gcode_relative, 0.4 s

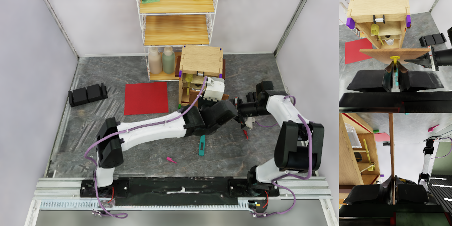R 277 -164 175, 15 86 -49, -98 18 1, 6. L 264 -113 229, 89 -15 -42, -17 -98 -1, 8. Camera -189 12 955, 50 2 -87, 0 -100 -3

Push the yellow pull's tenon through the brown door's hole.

T1 G91 G1 X1.4 Y-1.4 Z-0.8 A0.1 B0.0 C-0.2 S34.6
T2 G91 G1 X-1.4 Y-0.7 Z0.0 A0.0 B-0.1 C-0.2 S0.0
